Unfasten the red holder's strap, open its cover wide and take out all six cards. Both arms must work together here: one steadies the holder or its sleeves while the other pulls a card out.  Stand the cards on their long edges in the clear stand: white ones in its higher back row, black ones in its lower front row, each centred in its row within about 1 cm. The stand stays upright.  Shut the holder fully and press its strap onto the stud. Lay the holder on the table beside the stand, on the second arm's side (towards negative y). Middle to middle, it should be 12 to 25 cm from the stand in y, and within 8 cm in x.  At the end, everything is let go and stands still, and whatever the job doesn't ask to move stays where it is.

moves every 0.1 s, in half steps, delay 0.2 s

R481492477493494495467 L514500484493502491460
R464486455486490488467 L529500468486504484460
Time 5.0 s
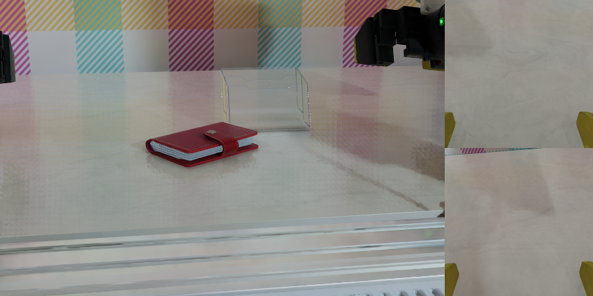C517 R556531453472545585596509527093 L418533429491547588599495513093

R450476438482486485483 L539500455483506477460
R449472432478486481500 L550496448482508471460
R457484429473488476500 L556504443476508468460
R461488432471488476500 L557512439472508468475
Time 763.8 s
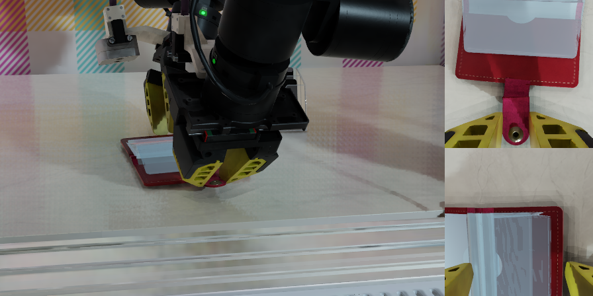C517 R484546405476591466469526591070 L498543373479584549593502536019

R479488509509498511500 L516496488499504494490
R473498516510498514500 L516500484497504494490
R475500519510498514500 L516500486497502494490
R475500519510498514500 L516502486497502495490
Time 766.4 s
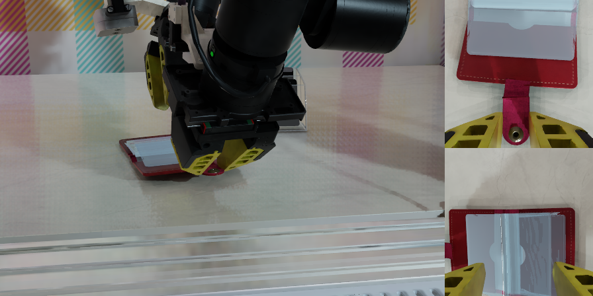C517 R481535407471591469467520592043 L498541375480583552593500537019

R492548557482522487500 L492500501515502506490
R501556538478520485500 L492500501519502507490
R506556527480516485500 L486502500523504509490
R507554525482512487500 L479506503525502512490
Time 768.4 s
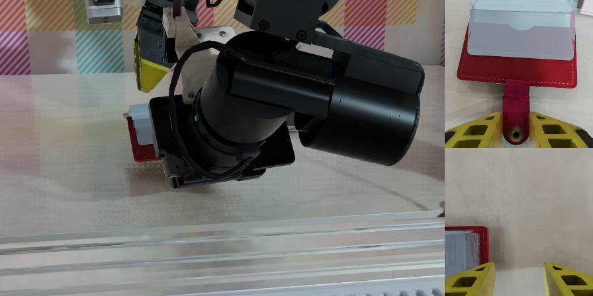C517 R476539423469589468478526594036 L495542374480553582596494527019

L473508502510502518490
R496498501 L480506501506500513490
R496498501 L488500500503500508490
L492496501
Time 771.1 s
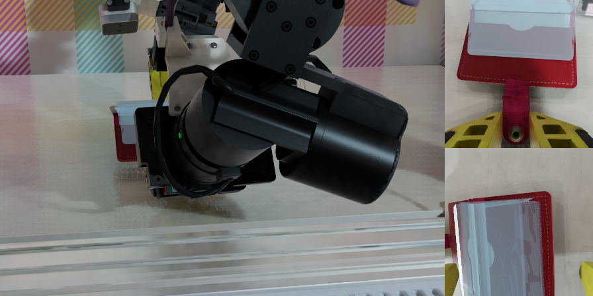C517 R482538409471585455481540589092 L491543374476547585596500527019

R505478480487502504500
R507484479490502503500
R510492475490500501500
R510494475492500499500
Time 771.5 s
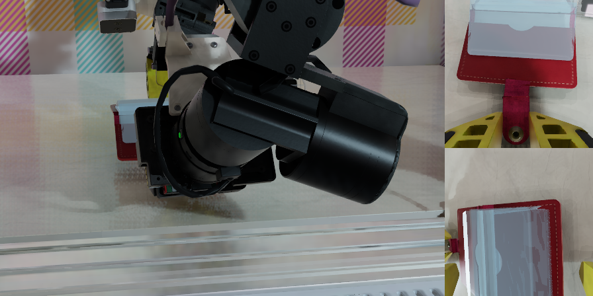C517 R481537408468582453480543588092 L491543374476547585596500527019

R512496475494500499500
R510498475
R507494479
R502484486
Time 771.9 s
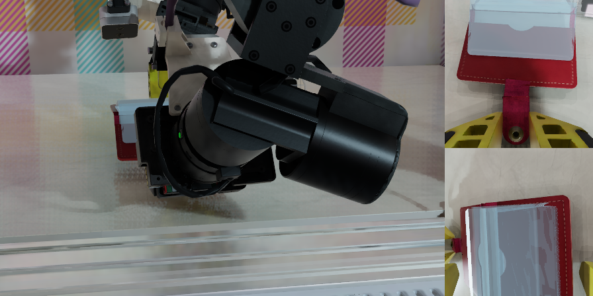C517 R483539406470582450481546587092 L491543374476547585596500527019

R497476490501500506500
R497474490501500506500
R497474490
R498474488
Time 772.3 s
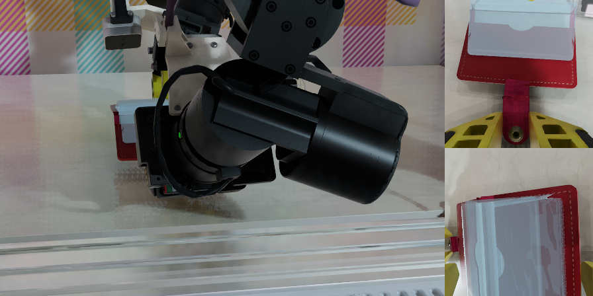C517 R483540406471582450482546587092 L491543374476547585596500527019

R497474490
R497474494
R496480497
R498492498
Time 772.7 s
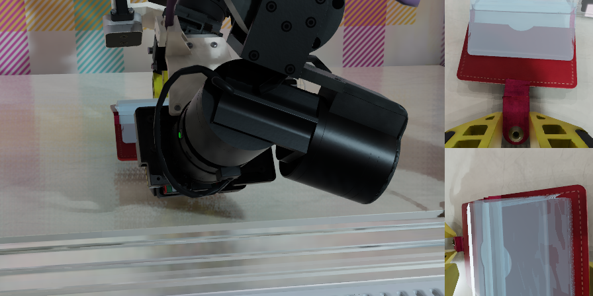C517 R483538405469581450481546587092 L491543374476547585596500527019

hold
R500504498
hold
hold
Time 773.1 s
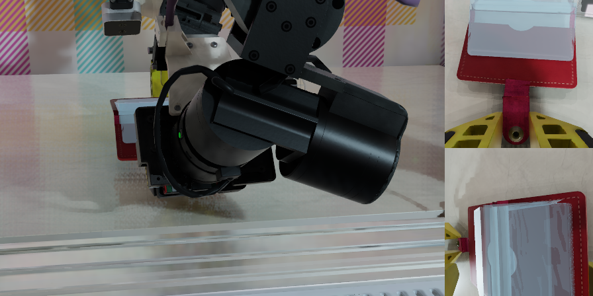C517 R483537405468581451480545587092 L491543374476547585596500527019

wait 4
R500500498 L500502500494500497490
R500500498 L500504500488500496490
R500498498498500500495 L502506500483500494490
R503498496498500500495 L506506499479500489490
R502498498498500500494 L508508499476498486490
L510510499476498486490
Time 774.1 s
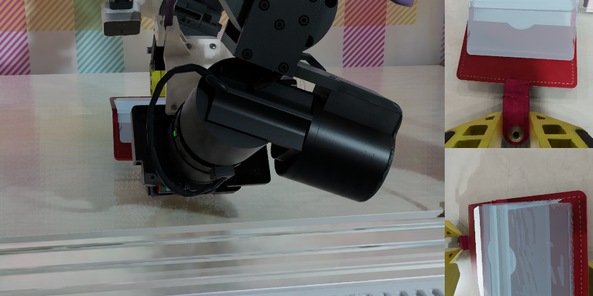C517 R483537405468581451480545587089 L490543374477550583597503525019

R503498496498500498495 L510512499476498485490
R503498496 L510512501476498485490
R505498495498500498495 L510510501476498485490
R505498493 L512508502476498485490
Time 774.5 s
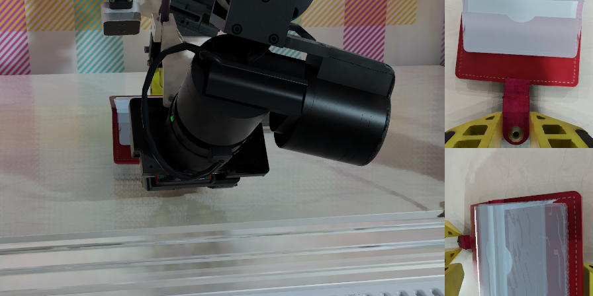C517 R482537405468581451480545587083 L490544374478559578597503525019

R505500491498500498495 L512508502476498485490
R506502487 L512510500474498484490
R508502485498500498495 L514510498474498482490
R506500487 L514510498474498482490
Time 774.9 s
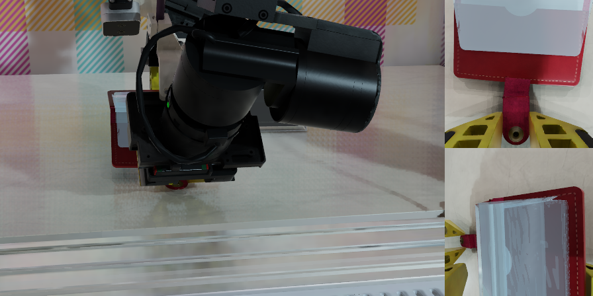C517 R483537404469581450480546587077 L490544375479567572597503526019

R503494494 L517508496482500483490
R500492502506500503500 L519506497488500484490
R497492506505502505500 L521504497492500487490
R497492508505502505500 L521502497492498487490
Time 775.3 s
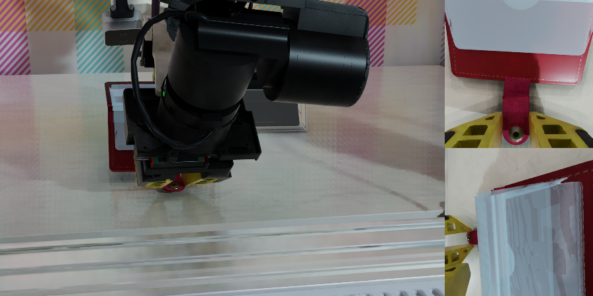C517 R484538401470580448481548585074 L489545375479572566596504526019

R497492508505500505500 L520502499494498485490
R497494510506500503500 L520502499494498485490
R497498508506500503500 L518502499496500487490
R497500508 L514502498497500494490
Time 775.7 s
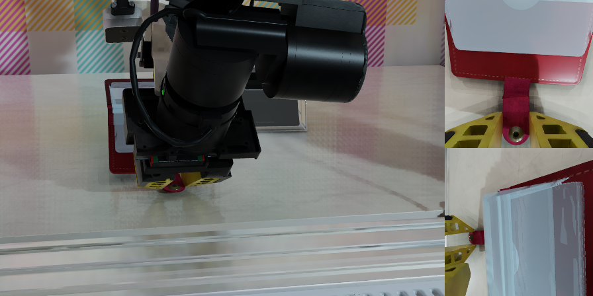C517 R484538401470580448481548586074 L489545375481574565596502526019

R499500506 L508502497
R499502504 L505502497
R501502504 L505504497
R502502502 L505504495
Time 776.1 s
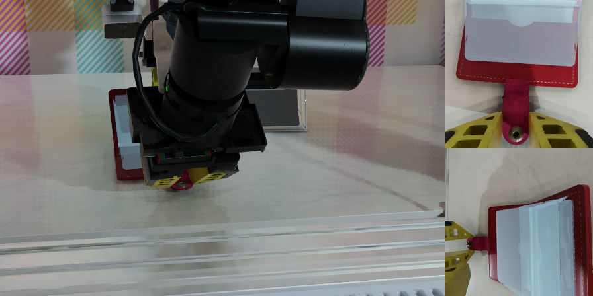C517 R483537402468580450480547586074 L491545375483574565596499527019

R502504502 L505504497
R502504502 L505504497
R502502502 L505504497
R502502502 L505504497
R504502503 L504504499
R502502502 L502504498
R502502500 L504502499
L502504498
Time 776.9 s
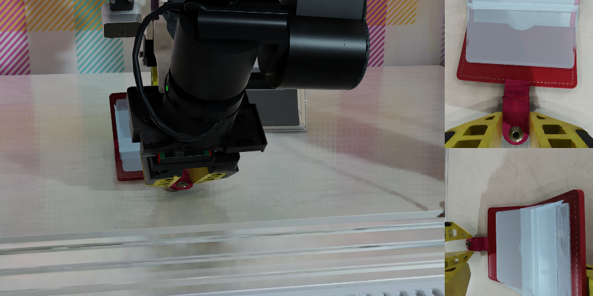C517 R483537402468581450480546587074 L491545375483575564596499527019

hold
hold
hold
R506490501497506504486
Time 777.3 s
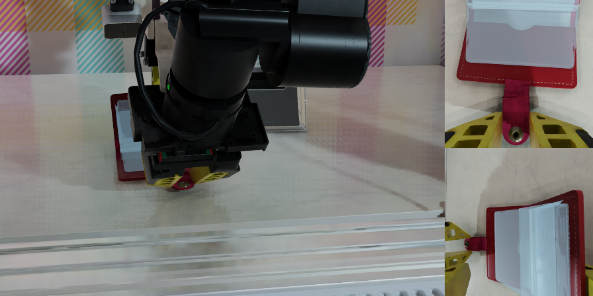C517 R483537402468581450480546587074 L491544375483575564596499526019

R512482500497512510486
R518474499496514516481
R516466498495514522487
R514466498494516527483
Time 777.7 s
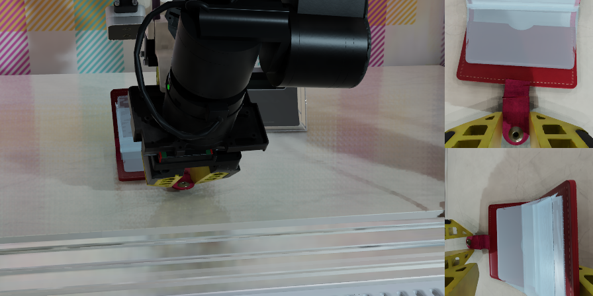C517 R486537400468581451482546587055 L491544375483575564596499526019

R513472494492516529489
R510478487492514527489
R502482488492512527494
R497486492494510525500
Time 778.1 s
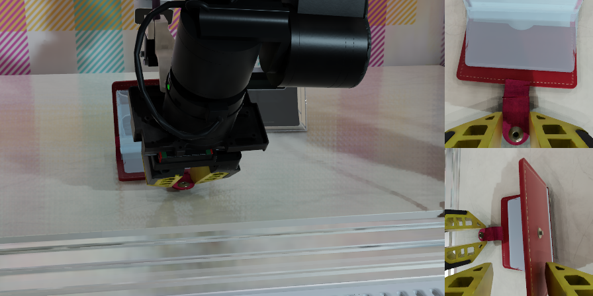C517 R491533398458577452484546588036 L491544375483575564596499527019

R492488499495508520500
R490490501496506518495
R492490499496506518495
R497492494494508517500
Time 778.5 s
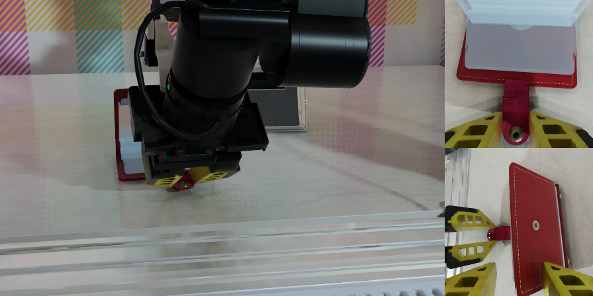C517 R492533396452574453484545588031 L491544375483575564596499527019

R499492492496508518500
R494490497496508518500
R492488503496506516500
R489488509496504514500
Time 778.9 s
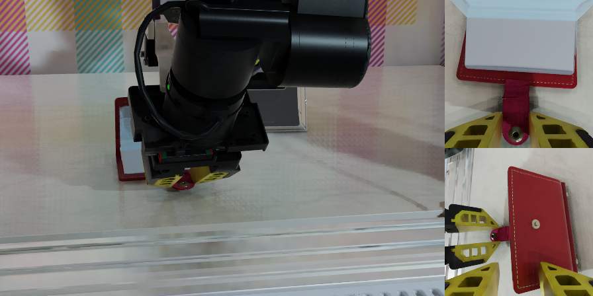C517 R494533393449572453484546588029 L491544375483575564596499527019

R489490509496504514500
R491490507496504512500
R493490505495504509500
R493490505497502508500
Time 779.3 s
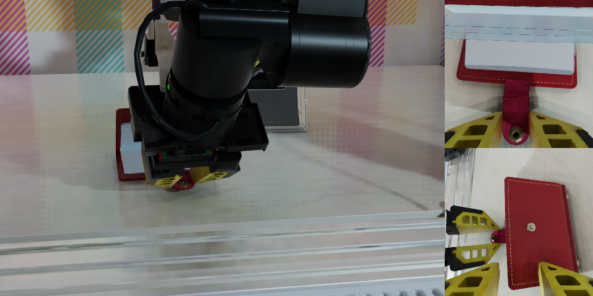C517 R493533393447571454484545588029 L491544375483575564596499527019

R495492503497500506500
R496494501
R498496502
hold
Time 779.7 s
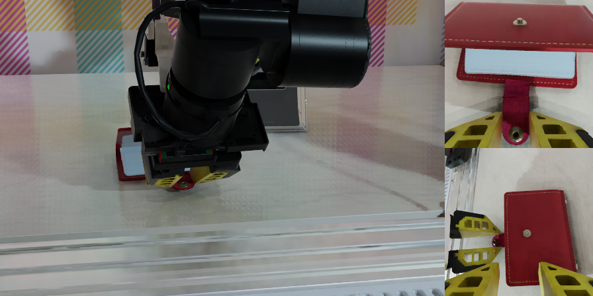C517 R492532394444568453484547587029 L491544375483575564596499527019

hold
hold
hold
hold
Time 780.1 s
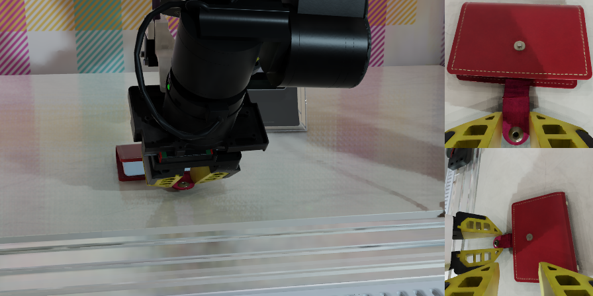C517 R492532394443568453484547587029 L491544375483575564596499527019

hold
hold
hold
R502504498
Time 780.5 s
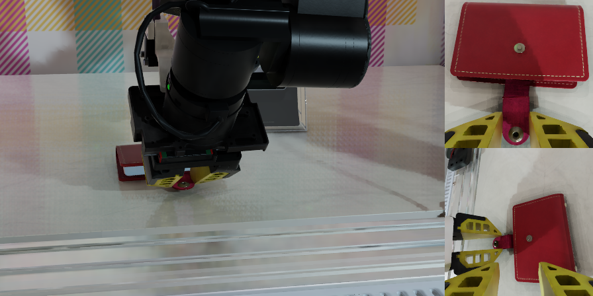C517 R492531394443568453483546587029 L491544375483575564596499527019

R502504498
R504520501514502504486
R505536505525502508486
R507548511539504511478
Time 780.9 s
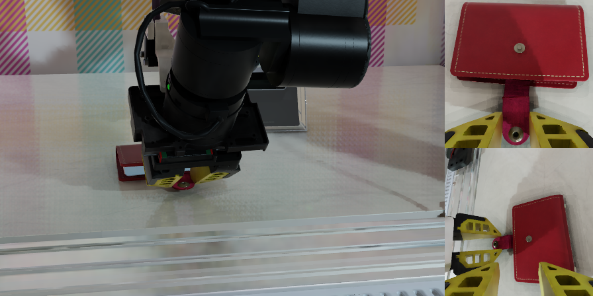C517 R492531394443568454483545587023 L491545375483575564596499527019

R499548524548504515485
R492540527554504518500
R488536527556504520500
R487530520552506519500
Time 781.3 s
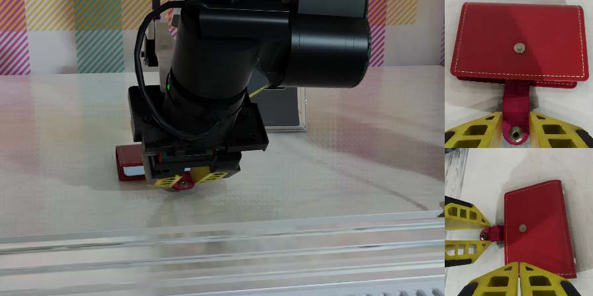C517 R495538394440570462482534592000 L491545375483575564596499527019

R483526518546504517500
R481518520535506513500
R483514522525506510500
R485514518517506506500 L498502500500500500518
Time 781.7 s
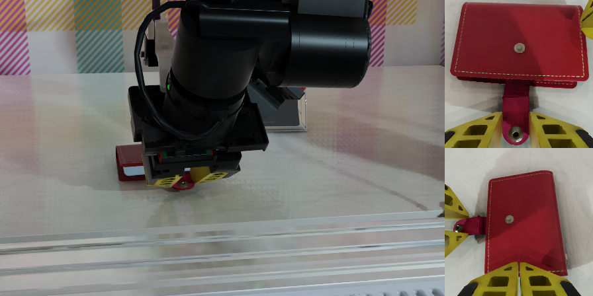C517 R495544395434571476479513597000 L491545375483575564596499527019

R490516511512506504500 L498502500500500500518
R495522505508506501500 L498498500500500502515
R500528502506506499500 L490490503503500506500
R500526502505504497500 L491488495499510504500
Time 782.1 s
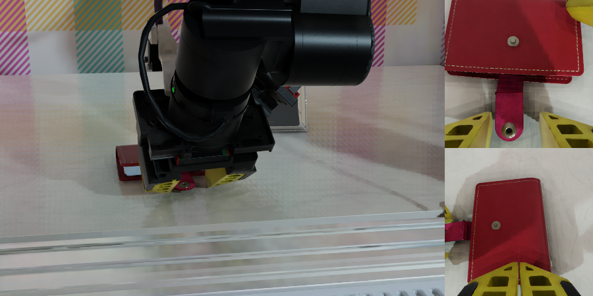C517 R493544397431570481479507598000 L493545375485576563596497527036

R500524502503504496500 L492484487495520503500
R500524500503504496500 L494478473490518503500
R500524500503504496500 L497474465488514500500
R500524500503506496500 L495470463488510500500
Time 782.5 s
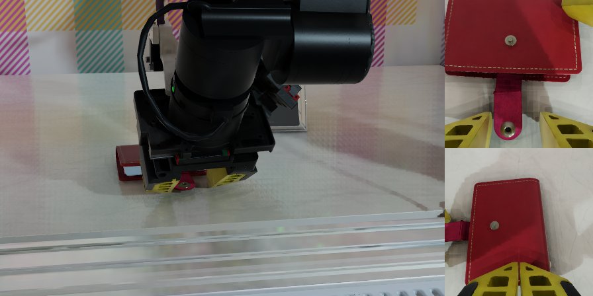C517 R493544397431569481479506598000 L493545374488578561597497524036

R502524500503506496500 L490468472492508503500
R502524498501504494500 L485468476491506505484
R500518498 L483466479491506505484
R502516498 L485466480492504503492
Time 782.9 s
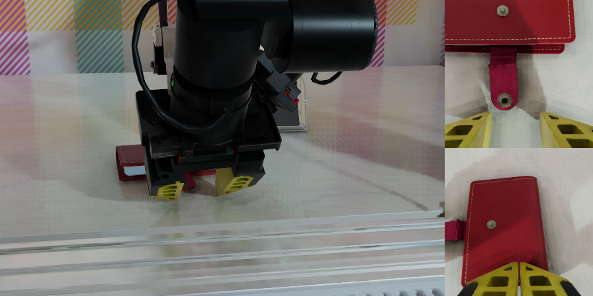C517 R493545397430570483481505598000 L495545369491583555598496521029

R502516498 L485464480492504503500
R503516496 L486466484494504503480
R503516496 L486468488494504503480
R504514499 L485468494498504502494
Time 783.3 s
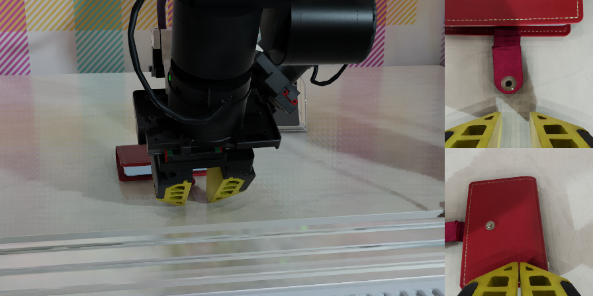C517 R493545398430569483481505598000 L495545366492587549598497521013

R505516497 L484470498
R505514497 L482470501503504505500
R505516497 L481468505505504505500
R505516497 L481468505505504505500
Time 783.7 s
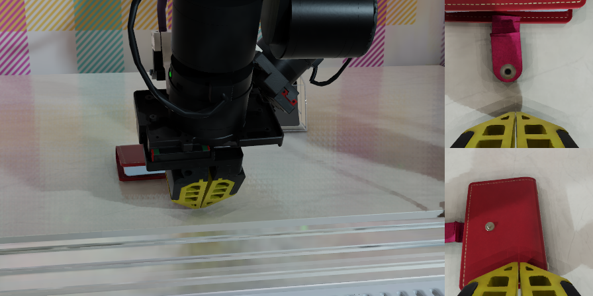C517 R493545398430569483481505598000 L495545365494589546598496521000

R505516497 L481468505507504505500
R505516497 L481472505505504505500
R505514497 L483484506505504507500
R505514497 L485492506505502509500
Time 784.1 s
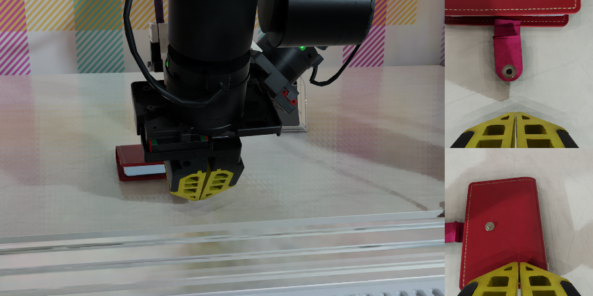C517 R493545398430569483481505598000 L495542365495589546598495521000

R505514497 L489498507505502507500
R505516497 L493500505505500505500
R505514497 L499500504
R505514497
